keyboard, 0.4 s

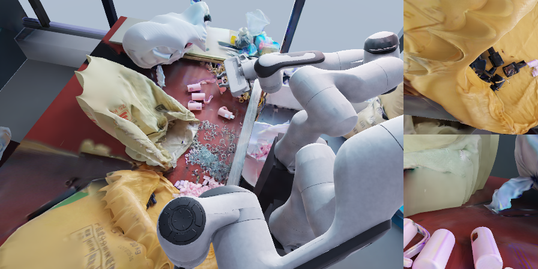R 85 936 895, -93 34 -12, -14 -3 99, 30. L -27 690 118, 0 100 1, 19 -1 98, 78. Camera 1002, 0 84 54, 100 0 0

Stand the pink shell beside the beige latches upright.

R> a6 r10 s2 k1 j3 x11
